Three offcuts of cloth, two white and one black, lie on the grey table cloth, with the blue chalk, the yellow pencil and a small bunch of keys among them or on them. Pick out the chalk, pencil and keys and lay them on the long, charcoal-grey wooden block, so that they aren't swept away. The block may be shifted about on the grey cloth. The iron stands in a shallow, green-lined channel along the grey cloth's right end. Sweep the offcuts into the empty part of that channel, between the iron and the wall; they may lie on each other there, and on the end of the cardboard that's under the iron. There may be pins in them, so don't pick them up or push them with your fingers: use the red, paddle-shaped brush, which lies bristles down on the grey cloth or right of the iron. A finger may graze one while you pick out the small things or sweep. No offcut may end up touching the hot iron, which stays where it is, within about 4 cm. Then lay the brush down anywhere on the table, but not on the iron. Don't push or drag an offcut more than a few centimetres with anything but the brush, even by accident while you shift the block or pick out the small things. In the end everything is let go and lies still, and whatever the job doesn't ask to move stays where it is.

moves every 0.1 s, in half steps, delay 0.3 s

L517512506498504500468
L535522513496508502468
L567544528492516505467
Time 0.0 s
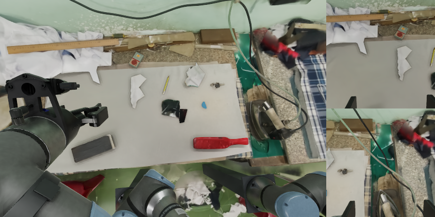C578 R632608286498587550600500505088 L449610274497587549600501505088

L594560537490522505490
L625580551487530507483
L648594559485536507500
L665604565485540509500
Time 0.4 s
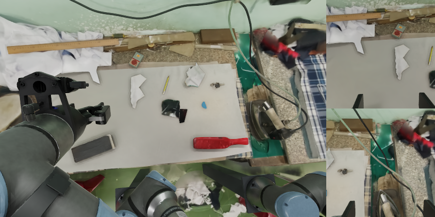C578 R632608286498587550600500505088 L453613275498588547600502502064

L673610568483542510500
L679614568483542512500
L681614569483542512500
L681616567483542512500
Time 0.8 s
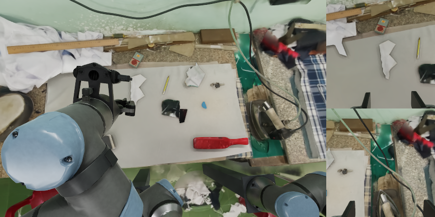C578 R632608286498587550600500505088 L469623282501591542599504487055

L681616569483544510500
L681616567483544510500
L681614569483544510500
L683614569483544510500
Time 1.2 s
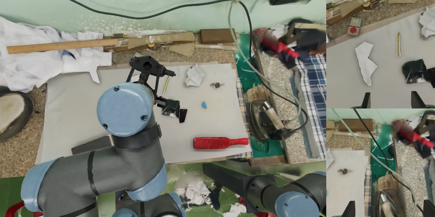C578 R632608286498587550600500505088 L490637291504594535595507470055

L683614569483542510500
L683614569483542512500
L681614569483542512500
L681616571481544512500
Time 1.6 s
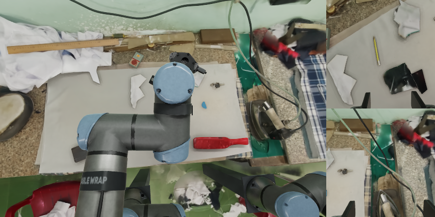C578 R632608286498587550600500505088 L512651299506596526587508452055

L681616571481544510500
L681616571481544510500
L681618569481544510500
L679616570483544510500
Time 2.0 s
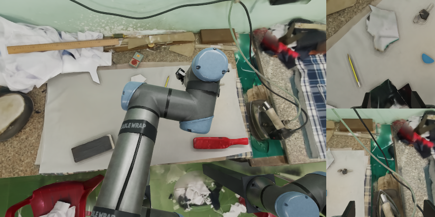C578 R632608286498587550600500505088 L533665308506598518577507437055

L679616568483544510500
L667608563485540509500
L656602558485538509500
L627584548487530507500
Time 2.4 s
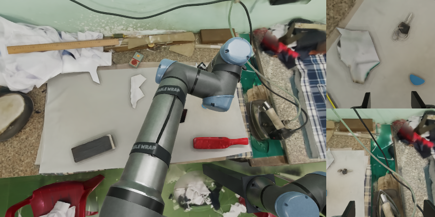C578 R632608286498587550600500505088 L555679316504600509564504423055

L604568539489524507500
L569546526492516505500
L544528516496510502500
L523516508498506500500
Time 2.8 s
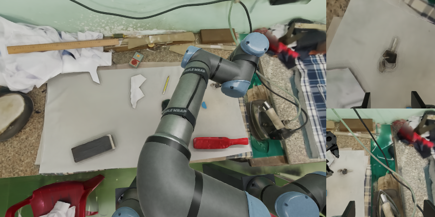C578 R632608286498587550600500505088 L573691323501600502551501414055

L513508505
L506504501
L504502502
hold
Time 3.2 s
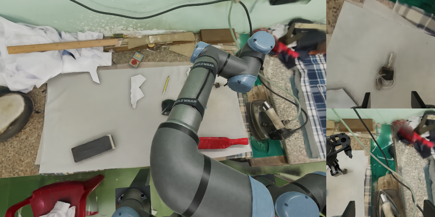C578 R632608286498587550600500505088 L580695326500600500547500412055

hold
hold
hold
hold
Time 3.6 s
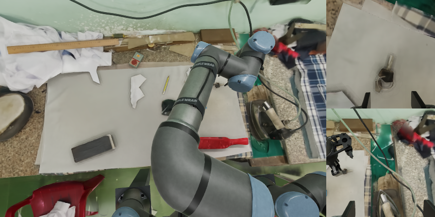C578 R632608286498587550600500505088 L581695326500600500546500411055

L498518500500500502495
L498534500500502502495
L498564500500504502495
L498588500500506500490
L498596500500506500500
L500596500
L498580500
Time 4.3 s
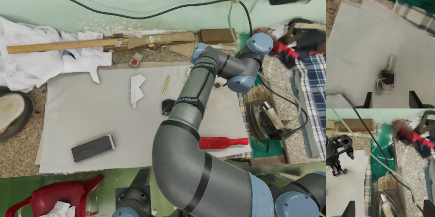C578 R632608286498587550600500505088 L581699326500600500545500411050

L498562500500502500504
L498546498500500500505
L498534498500500500505
L498524500500500500505
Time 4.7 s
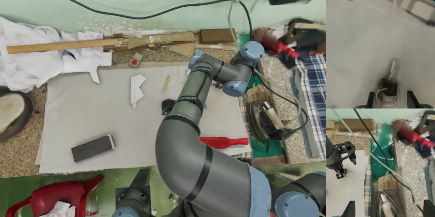C578 R632608286498587550600500505088 L581710326500600500543500410045

L500516500
L500508500500500500460
L500504500500500500460
L498502500500500500460
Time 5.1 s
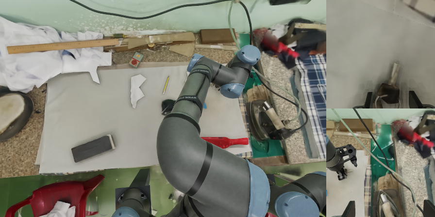C578 R632608286498587550600500505088 L581714326500600500543500410050

hold
L498502500500500500466
L498500500500500500476
L498486500500500500476
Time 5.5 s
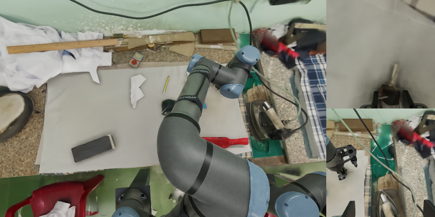C578 R632608286498587550600500505088 L581715326500600500543500410029

L498470498500500500476
L498442498
L500416500
L500406502
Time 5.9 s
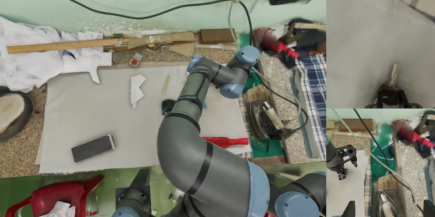C578 R632608286498587550600500505088 L581715326500600500543500410024

L500406502
L500428502
L500450502
L500468502
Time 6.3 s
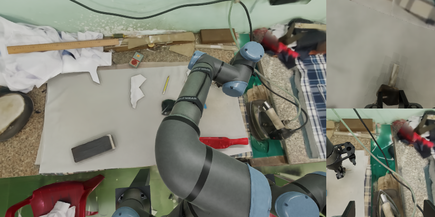C578 R632608286498587550600500505088 L580707326500600499543500410024

L500480502
L500488502
L500494502
hold
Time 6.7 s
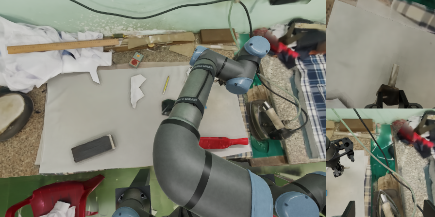C578 R632608286498587550600500505088 L580701326500600499543500410024

hold
L500506500
L500506500
L500506500
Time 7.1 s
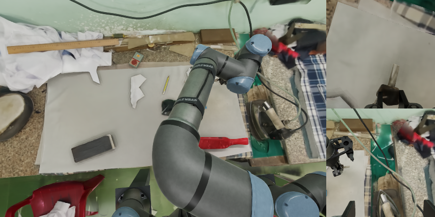C578 R632608286498587550600500505088 L580699326500600500543500410024

L500506498
L500506498
L500504498
hold
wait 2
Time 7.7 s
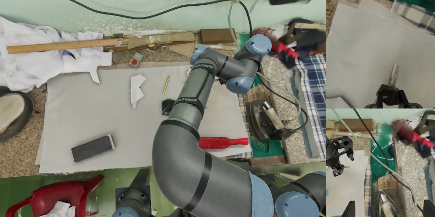C578 R632608286498587550600500505088 L580699326500600500543500410024

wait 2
L479498488
L458498478
L418496457
L382492441
L346492422500502500490
L323492408
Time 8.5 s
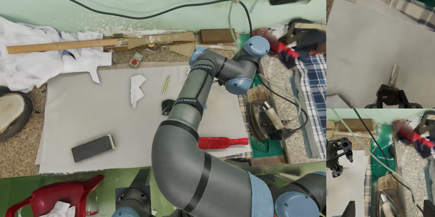C578 R632608286498587550600500505088 L578700325500600499543499410024

L306492398502504500490
L297492392
L293492389502504500490
L291492387
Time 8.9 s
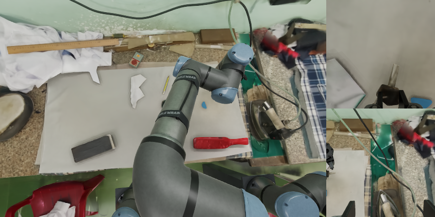C578 R632608286498587550600500505088 L562700316500600499543499410024

L291494387500504500490
L290494385
L290494385500504500490
L290494385
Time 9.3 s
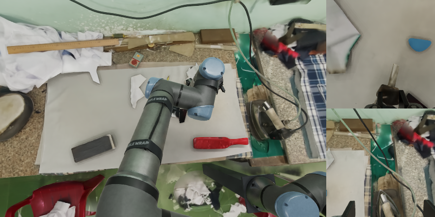C578 R632608286498587550600500505088 L537699303500600499541500409024

L290494385502504500490
L291496387
L291496387
L291496387502504500490
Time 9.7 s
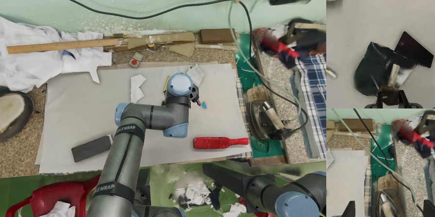C578 R632608286498587550600500505088 L511698290500600499540499408024

L292496385
L292496385
L292496385500504500490
L292496385
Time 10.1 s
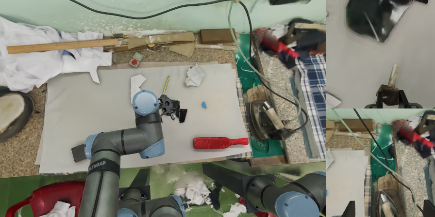C578 R632608286498587550600500505088 L485697276500600500539500408024

L294496385
L297496386500504500490
L318506396
L339516409
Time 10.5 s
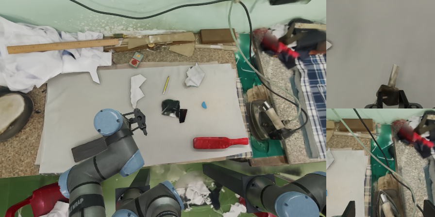C578 R632608286498587550600500505088 L460697263500600500537500407024

L385538434
L426556457
L458558476
L479554488
